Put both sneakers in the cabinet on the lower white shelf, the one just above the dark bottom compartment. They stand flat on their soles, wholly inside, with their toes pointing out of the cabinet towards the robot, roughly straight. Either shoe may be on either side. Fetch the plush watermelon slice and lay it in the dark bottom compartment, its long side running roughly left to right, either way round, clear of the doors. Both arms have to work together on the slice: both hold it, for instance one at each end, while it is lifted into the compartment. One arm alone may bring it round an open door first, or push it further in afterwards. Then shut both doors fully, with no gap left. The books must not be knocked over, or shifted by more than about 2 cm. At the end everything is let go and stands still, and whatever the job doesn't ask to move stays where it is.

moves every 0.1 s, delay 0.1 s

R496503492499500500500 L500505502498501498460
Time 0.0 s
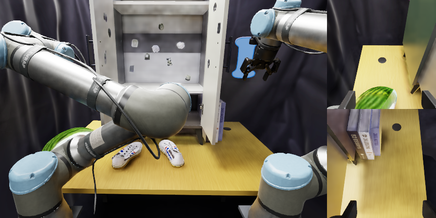C516 R599526459499588547600500502088 L390528459502556583600498498088

R492506484498501499500 L499510504495503496460
R482515465496502499500 L498524510489506491460
R475521452494502498500 L497533514484508487460
R469525444492501497500 L497541520480509485460
R468525445491499496500 L496542522479508486460
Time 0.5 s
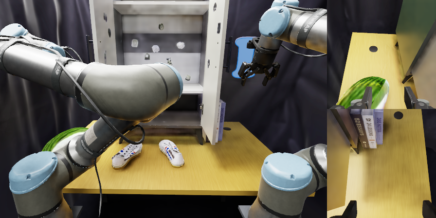C516 R590533443501591541600498500088 L389538463518568571598483491032

R467525453492497495500 L497544524478507488468
R466524460494496494500 L498543524478506489484
R463523469497496491500 L498543524477505490493
R460522473498496490500 L498542525477505491500
R450525483502497485500 L498541525478504493500
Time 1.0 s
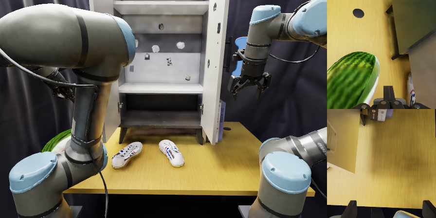C516 R574544426510594533599487506088 L388558474537583541593463492000

R442527490505499481500 L499540525478504494500
R437529506506503477500 L499534521482502495500
R438529517505506476500 L500529518484502495500
R446529536501508477500 L500519511490501497500
R451527545498508479500 L500513508493501498500
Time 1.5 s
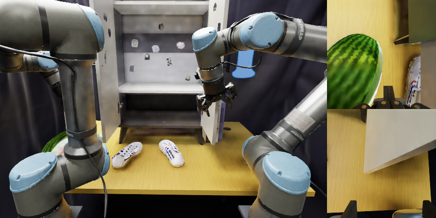C516 R548556429541583537590456500088 L388573483545588516589455499000

R468525559494507483500 L499505503
R477524563492506486500 L499502502
R499518554493504491500
R512513539495503494500
R528506518498501498500
